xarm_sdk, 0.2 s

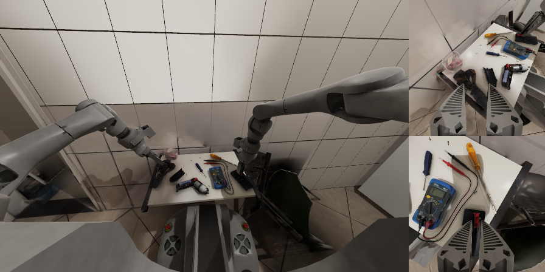R 305 -206 38, 10 7 -99, 59 -81 0, 22. L 304 272 134, 31 -35 -88, -74 -67 0, 65. Base. Camera -241 28 607, 86 -2 -50, -2 -100 1
right.set_servo_cartesian([305.3, -205.5, 38.3, -179.9, -7.0, 36.0])
right.set_gripper_position(158)
left.set_servo_cartesian([304.2, 271.7, 134.5, 179.9, -28.0, -47.9])
left.set_gripper_position(462)
base.move(0.0, 0.0, 0.0)

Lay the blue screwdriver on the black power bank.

right.set_servo_cartesian([303.3, -202.6, 45.2, -179.7, -6.7, 35.7])
right.set_gripper_position(171)
left.set_servo_cartesian([304.1, 271.6, 134.4, 179.8, -28.0, -47.9])
base.move(-0.1, -0.2, 0.0)
